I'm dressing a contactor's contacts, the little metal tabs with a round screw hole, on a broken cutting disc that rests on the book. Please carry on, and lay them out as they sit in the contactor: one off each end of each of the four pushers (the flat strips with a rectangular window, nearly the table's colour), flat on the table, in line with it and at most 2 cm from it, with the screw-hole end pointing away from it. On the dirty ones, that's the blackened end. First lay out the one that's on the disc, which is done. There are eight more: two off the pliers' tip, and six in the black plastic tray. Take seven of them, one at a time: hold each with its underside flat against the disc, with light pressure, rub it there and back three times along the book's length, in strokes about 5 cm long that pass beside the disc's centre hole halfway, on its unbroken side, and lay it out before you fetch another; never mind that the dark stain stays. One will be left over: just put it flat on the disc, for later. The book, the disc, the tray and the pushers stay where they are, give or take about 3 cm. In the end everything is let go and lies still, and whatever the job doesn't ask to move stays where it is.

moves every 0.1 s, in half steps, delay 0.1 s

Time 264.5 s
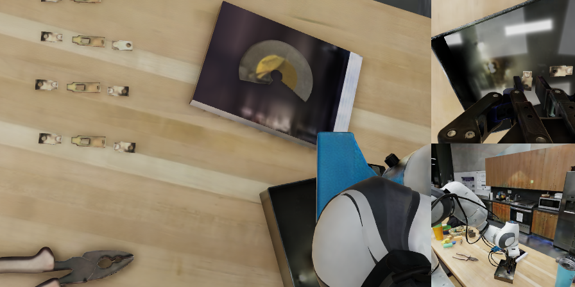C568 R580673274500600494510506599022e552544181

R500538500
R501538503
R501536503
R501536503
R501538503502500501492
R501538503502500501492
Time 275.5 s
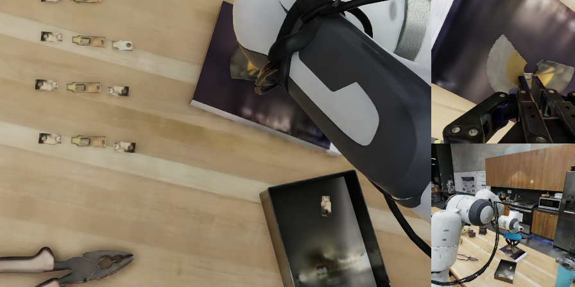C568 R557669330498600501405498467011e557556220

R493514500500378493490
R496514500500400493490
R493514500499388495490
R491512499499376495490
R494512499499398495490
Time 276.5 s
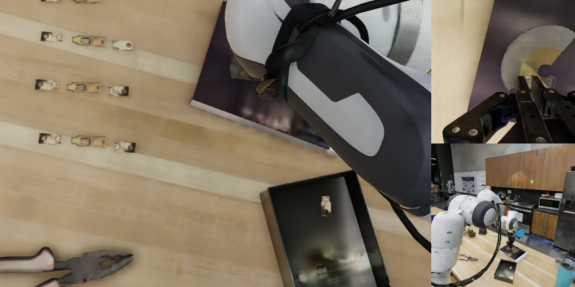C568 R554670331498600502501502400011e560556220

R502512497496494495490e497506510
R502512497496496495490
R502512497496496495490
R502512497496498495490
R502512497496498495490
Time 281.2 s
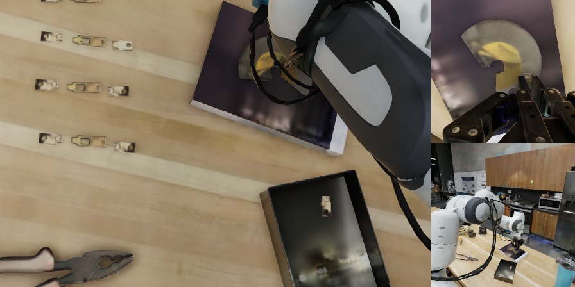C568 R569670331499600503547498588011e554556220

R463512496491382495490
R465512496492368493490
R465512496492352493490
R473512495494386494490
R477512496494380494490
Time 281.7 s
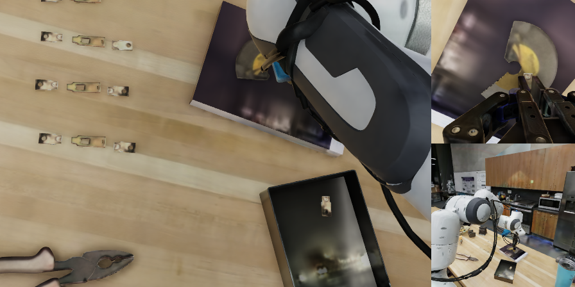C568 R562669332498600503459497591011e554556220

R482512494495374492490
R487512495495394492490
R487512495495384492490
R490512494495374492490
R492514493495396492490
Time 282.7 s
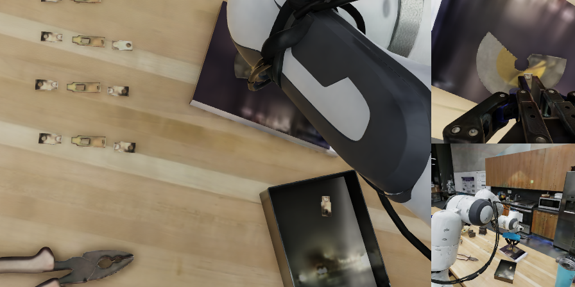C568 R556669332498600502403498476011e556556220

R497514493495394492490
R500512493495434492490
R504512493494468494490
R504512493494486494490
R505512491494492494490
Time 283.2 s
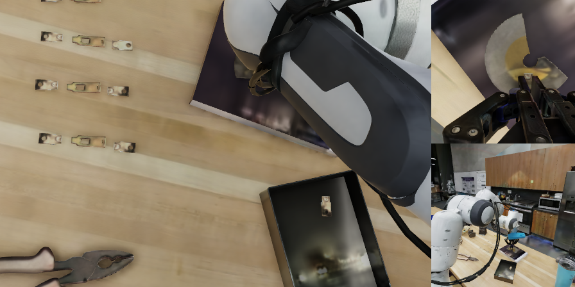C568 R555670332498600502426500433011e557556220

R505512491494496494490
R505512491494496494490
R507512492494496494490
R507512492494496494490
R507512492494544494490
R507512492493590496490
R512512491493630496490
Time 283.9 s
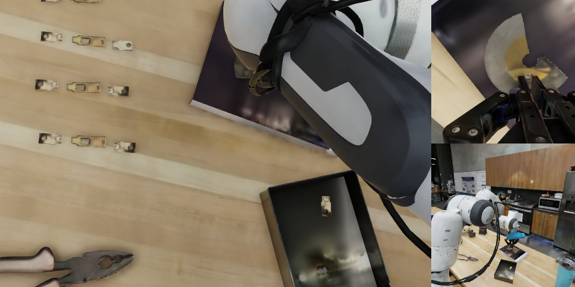C568 R555670332498600502421500439011e557556220

R518512490493648496490
R521512489493654496490
R522512487492658498490
R523512485494658499490
R523512481493658500490
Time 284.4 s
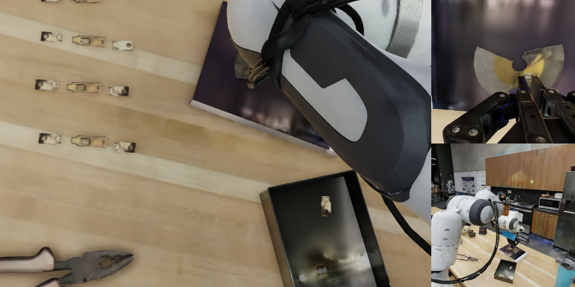C568 R558670332499600502404499527011e556557221

R527512479493658500490
R529512478493658500490
R536512475493660500490
R541512473493660500490
R548512470493660500490
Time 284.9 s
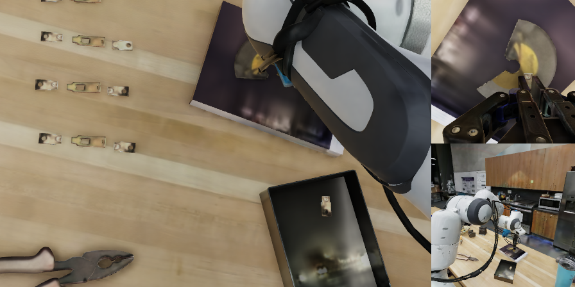C568 R563670332499600503473497596011e555557221

R549512469493658500490
R534512469491612499490
R517512471491566499490
R504512474491530499490
R498512476491514499490
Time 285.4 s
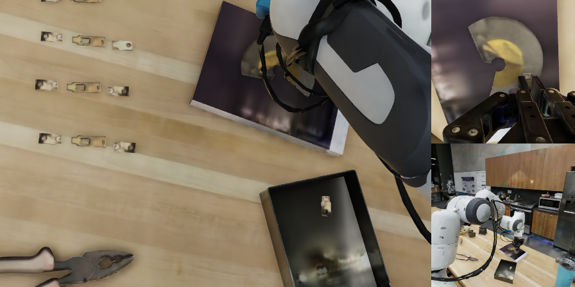C568 R571670332500600503546497589011e554557221

R496512475491508499490
R495512476491508499490
R495512476491506499490
R495512476491506499490
R481514477492456498490
R466514480492404498490
R456514481492366498490
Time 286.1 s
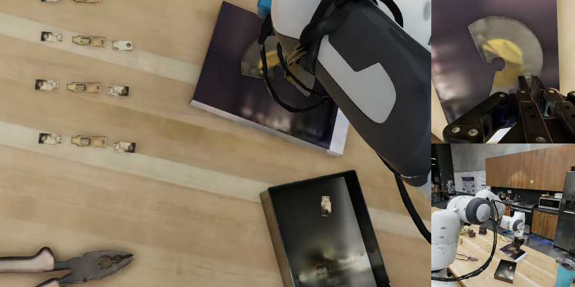C568 R570670332499600503538497592011e554556221

R460514481492392498490
R458514480493384496490
R464514479492374493490
R473514479492396493490
R474514477494386494490
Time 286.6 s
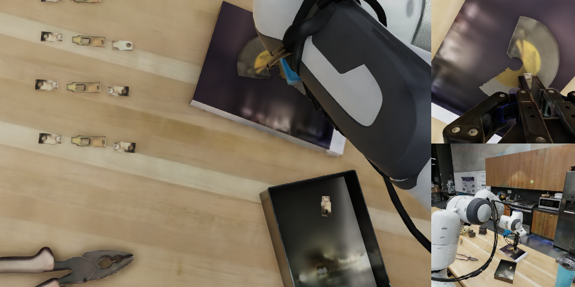C568 R564670332498600503462497593011e554556221

R478514478494376494490
R483514478494396494490
R483514478495384492490
R484514479495376492490
R487514478495396492490
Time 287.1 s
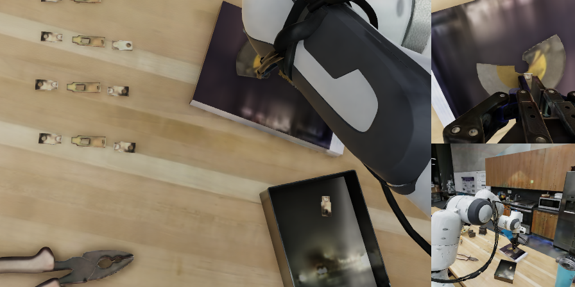C568 R561670332497600502411497545011e555556221

R489514479495384492490
R489514479496374491490
R491514480495394492490
R491514480495384492490
R491514480497376493490
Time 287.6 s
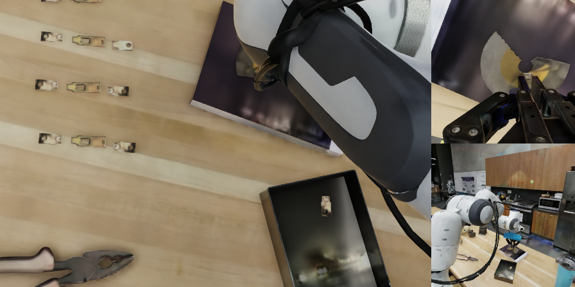C568 R558669332498600502406498467011e557556220

R492514482497396493490
R492514482497384493490
R496514484496418491490
R499514486495446492490
R501514487495474492490
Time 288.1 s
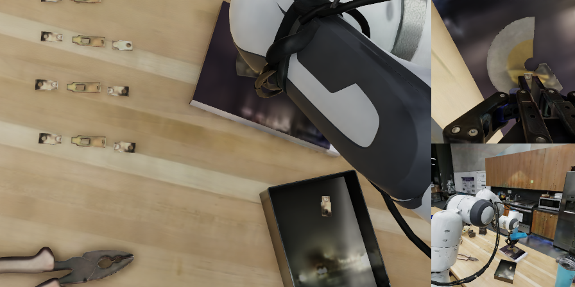C568 R556670331497600502440500420011e558556220

R503514488494488494490
R503514488494494494490
R503514488494496494490
R503514488494496494490
R503514488494496494490
R504514489494544494490
R508514491493594496490
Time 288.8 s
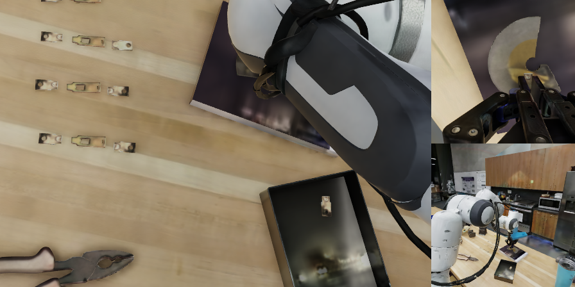C568 R556670331498600502444501417011e558556220

R513514489493634496490
R518514490493648496490
R514514488493612496490
R518514485493618496490
R520514482494630499490
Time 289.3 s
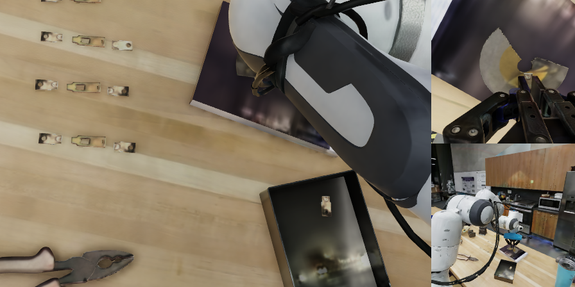C568 R558670332499600502402500480011e557556220

R523514481494652499490
R526514480493662500490
R528514477493666500490
R530514476493668500490
R536514475493668500490
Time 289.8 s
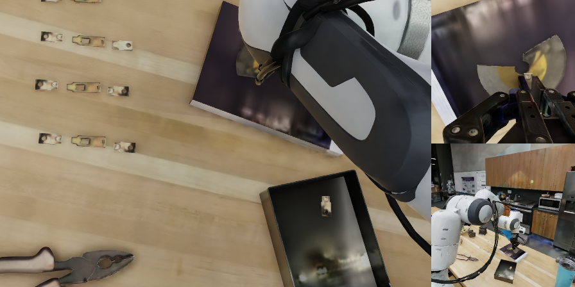C568 R562670332499600503422498563011e555556220

R540514472493668500490
R546514469493668500490
R552514468493668500490
R539514470491620499490
R522514471491570499490
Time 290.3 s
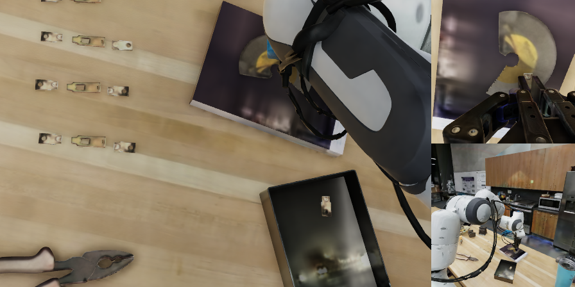C568 R570670331500600503523497597011e555556220

R506514474491532499490
R499514474491516499490
R496514475491510499490
R496514475491508499490
R496514475491506499490
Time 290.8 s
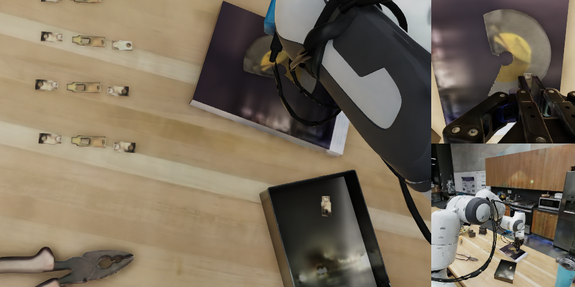C568 R572670331499600503533497594011e555556220

R496514475491506499490
R490496478491504499490
R484480479491504499490
R439470494491498499490
R393460511491490499490
R345460534492482498490
R321464552492476498490
R317474561493470496490
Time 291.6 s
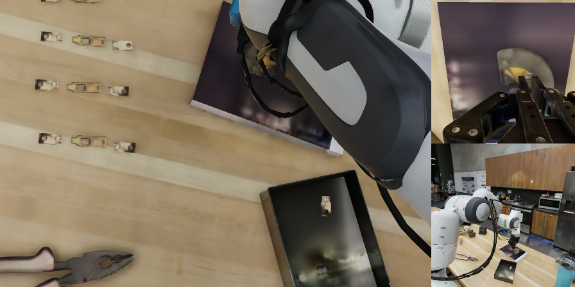C568 R557667332498600501527500596011e552557221

R325484568494466494490
R336492572493464491490
R342496574493464491490
R369504569493466491490
R394510561496466491490
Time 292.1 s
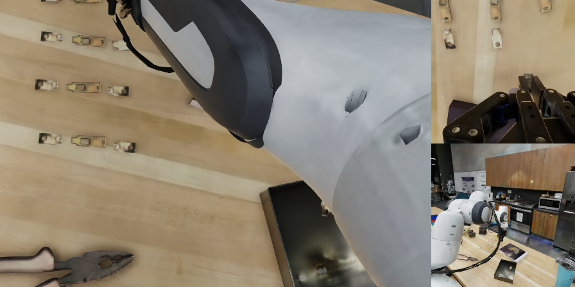C568 R518667342496600498502502600011e543564231

R437518547496474491490
R471524534496480491490
R495518520496488491490
R506510513499492490490
R508498510499496490490
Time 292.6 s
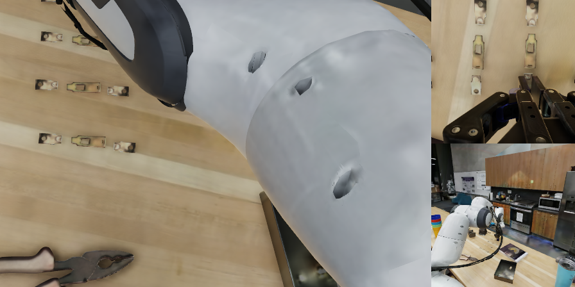C568 R509674347497600496491504599011e539572238

R508490510501496491490
R507488509501498491490
R507488509501498491490
R507488509501498491490
R507488509501498491490
R507488509501498491490
R503490507500500493490
R501490503
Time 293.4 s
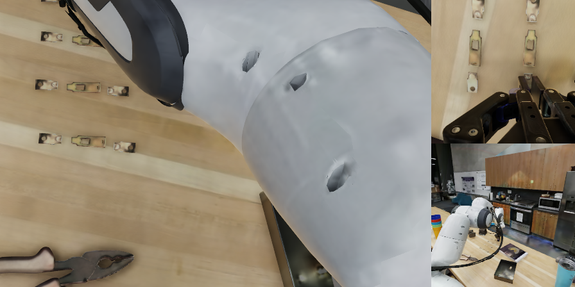C568 R510674348499600496488504599011e539573239

R500492500
R500496500
hold
hold
hold
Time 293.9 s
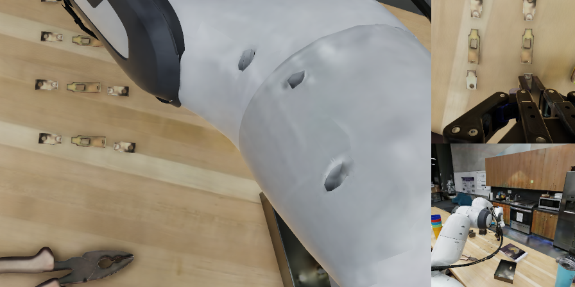C568 R510673348501600496489504599011e539574239

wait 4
R501504498
R501510498
R501512498
R500512500
R500508500502500501514
R499506502502500501511
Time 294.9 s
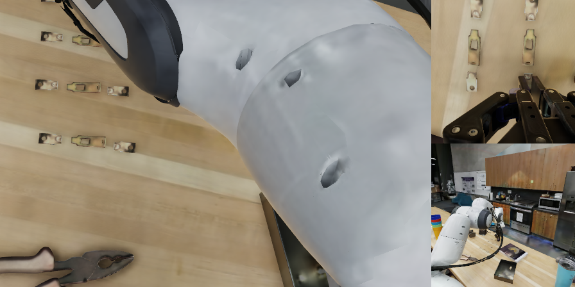C568 R510674348501600495489505599011e538574240

R499504502502500501511
R499504502
hold
hold
hold
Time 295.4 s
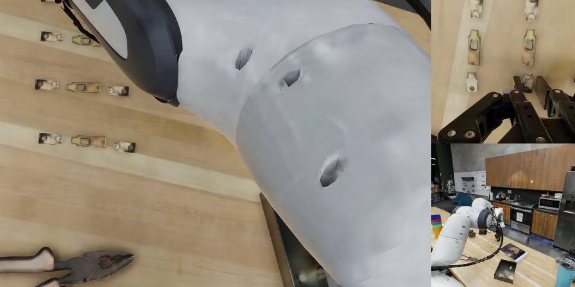C568 R510675348501600495489505599022e538574240

hold
hold
hold
R500502496
R502478497500498500507
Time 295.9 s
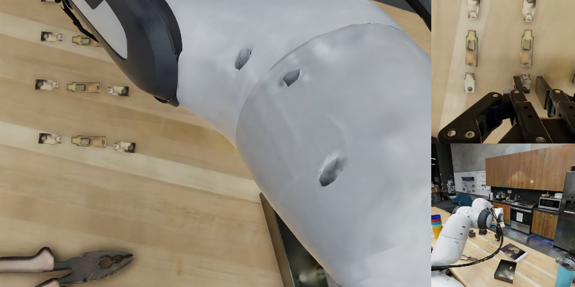C568 R510675349501600496489504599022e539574240

R503452495500496500507
R526420471500486500507
R549390448500478500500
R589400409500462500500
R620422371498450499500
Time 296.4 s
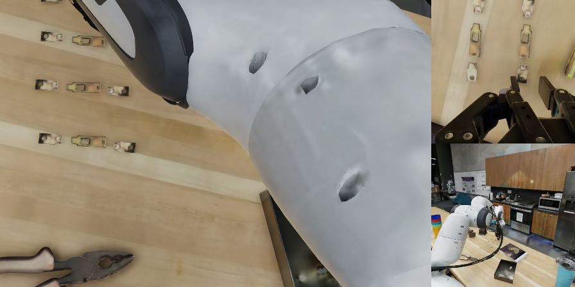C568 R514666348501600498482502598029e541569234

R640454343497438501500
R643476334499430502500
R638486331501422503500
R631488331501418505500
R625486332503416507500
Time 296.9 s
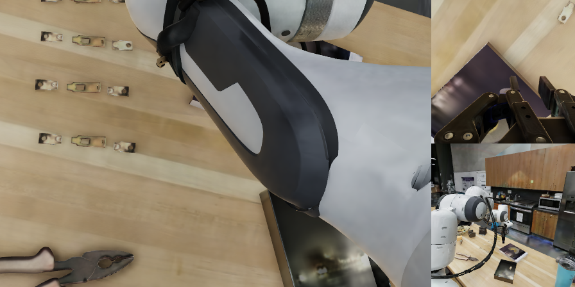C568 R538661327504600498446504584029e547554217

R623484336502414508500
R624482339505416508500
R623480343505416508500
R619488350505422508500
R614494356505426508500
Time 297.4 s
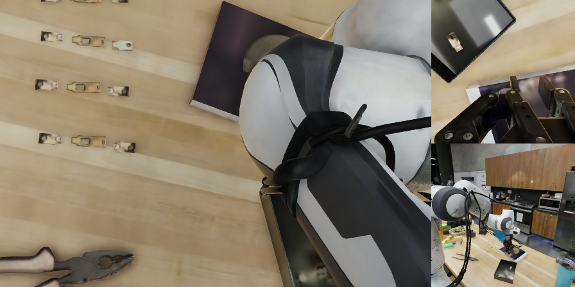C568 R564662301503600498410503544029e550546195

R580518389504436509500
R549538422506444510500
R516544458505458508500
R498542480505468508500
R492530493503482507500
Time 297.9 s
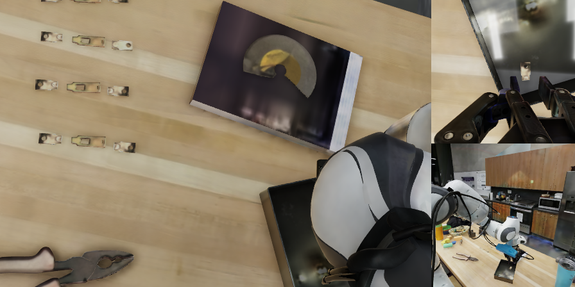C568 R578668284501600499400501508029e551544184

R493522500503490507500
R495514504501494505500
R495510504501496505500
R495504504503498507500
R495498504504498505500
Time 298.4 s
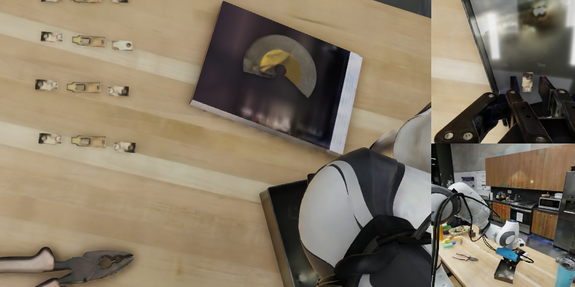C568 R578673283501600499400501503029e552544186

R495496504504498505500
R496494502501498505500
R495494501501498505500
R496494502
R499494502
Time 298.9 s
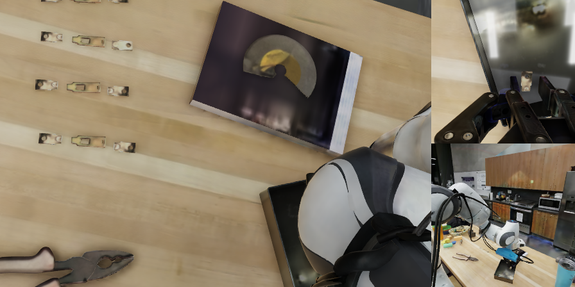C568 R577673284499600500400499502029e552544187

R500494500
R503494499
R503494499
R500494500
R500494500
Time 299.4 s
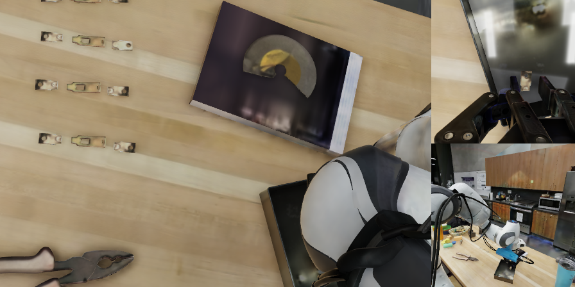C568 R577673284498600500400498502029e552544187

R500494500
R498494499
R498496499
R498496499
hold
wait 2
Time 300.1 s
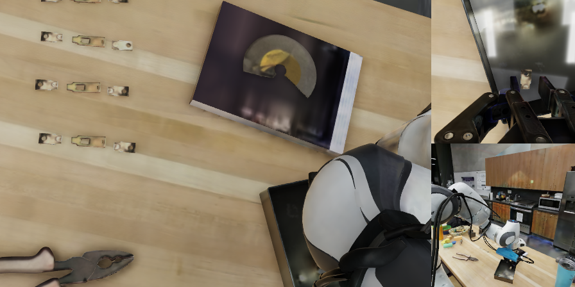C568 R577672284498600501400498502029e552544186

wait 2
R500504500
R500510500
R500516500
R500520500
R500526500
R500530500
R500534500
R500538500
R501538503
R500538504
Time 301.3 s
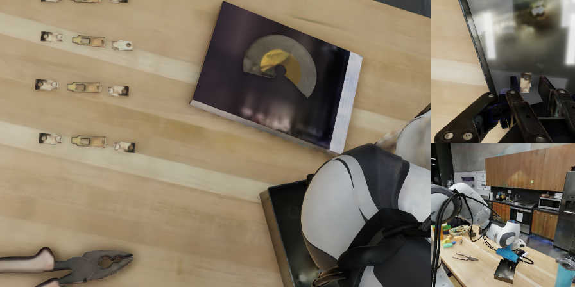C568 R577674283498600499400498502029e552544187

R500538504503500499492
R500538504503500499492
R500538504503500499485
R499542502501498498493
R499542502501498498491
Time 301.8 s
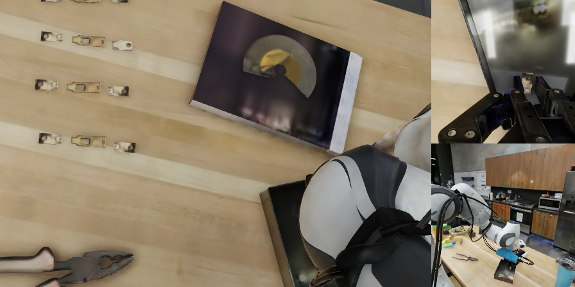C568 R577674284498600500400498503018e552544188

R498546499
R498546499
R497546498
R497546498500498500487
R497546498500498500487
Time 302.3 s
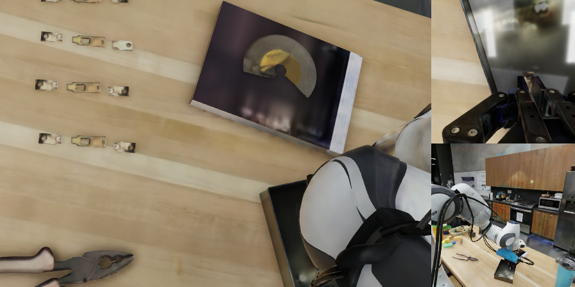C568 R578674284498600501400498503012e552544188

R497546498500498500488
R497546498
R497546498
R497546498
R497546498
R497546498
R497546498
R497546498
R497546498
R497546498
R497544498
R500500500
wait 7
R500484500
R500466500
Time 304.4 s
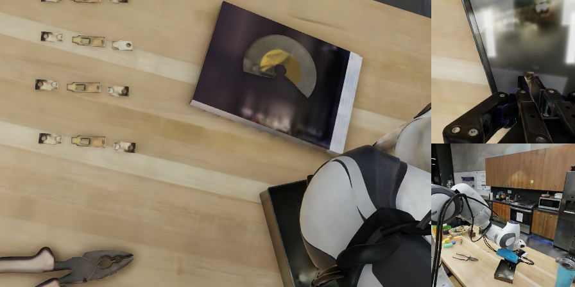C568 R578674284498600500400498502011e552544187

R496428519
R492398537
R480410588
R470436629
R461476663
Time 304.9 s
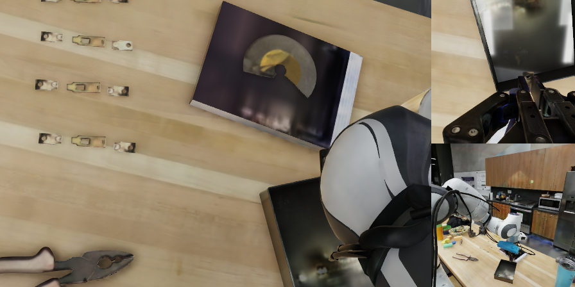C568 R575660290498600501400498500011e551544186

R458510684497506498490
R459534694494506499490
R463546696493506500490
R472554669494506499490
R481558642495506497490
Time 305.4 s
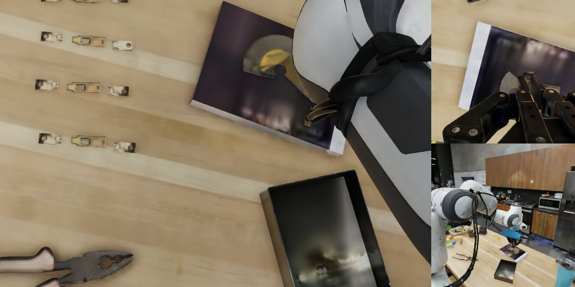C568 R566656319497600503400497499011e553549204

R494562596494506494490
R500560563495506492490
R507552535495504492490
R509544520498504492490
R511536513498504492490
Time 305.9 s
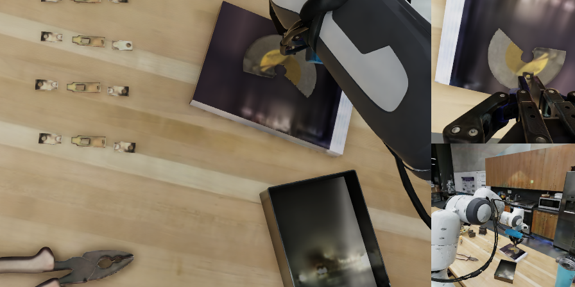C568 R563664333495600501400495500011e555556220

R511532513499504490490
R511530513501504491490
R511530513501504491490
R511528513501504491490
R511528513501504491490
R511528513501504491490
R508526514500504493490
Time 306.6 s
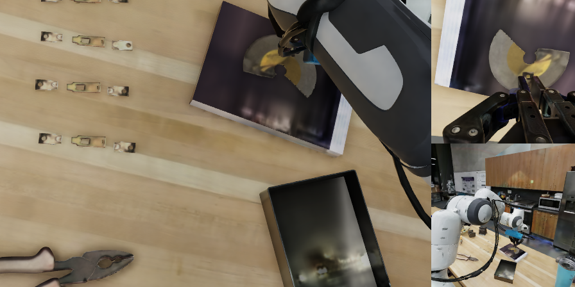C568 R564666333497600500400497501011e555557221

R505520512
R504510509
R503500507
R503494502
R504492498
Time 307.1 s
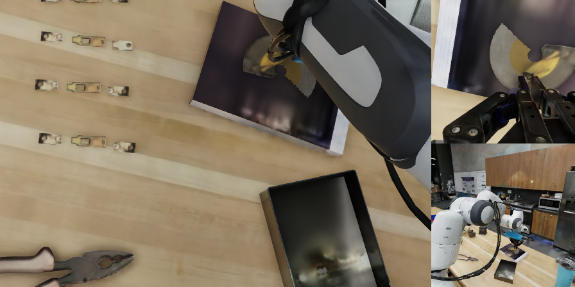C568 R564669335499600500400499502011e555558224

R503494495
R500496493
R500498493
R498498492
R500498493
R500498493
R500498493
R500498493
R500496493
R499496495
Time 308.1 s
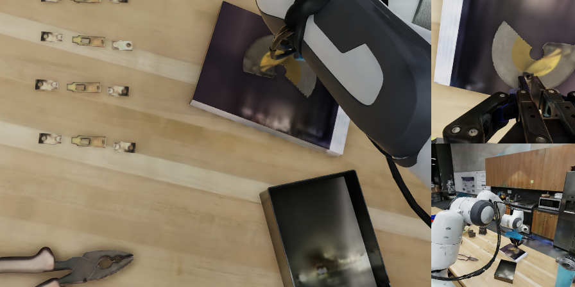C568 R565669335499600500400499503011e555558224

R499496495
R499498497
hold
hold
R499502497
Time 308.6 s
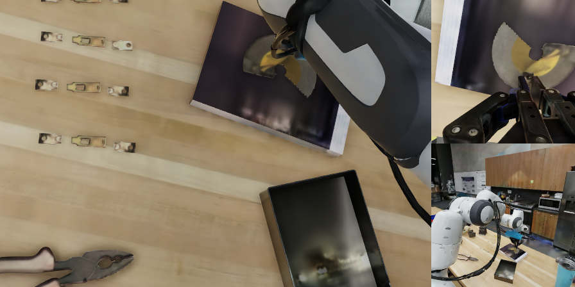C568 R565668335499600500400499503011e555558224

R499502497
R499506497
R498510499
R500510500
R499510502
R500506504503498499514
R500506507503498499511
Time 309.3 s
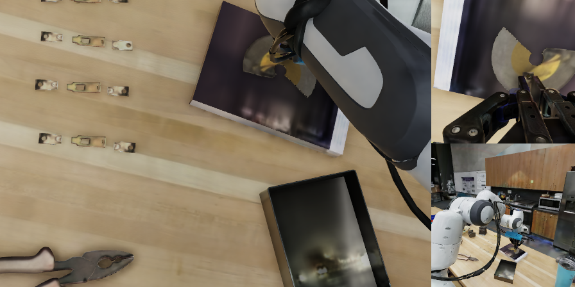C568 R565669334499600499400499503011e555558224

R500504507503500499511
R500504507
R500504507
R500504507
R501504505
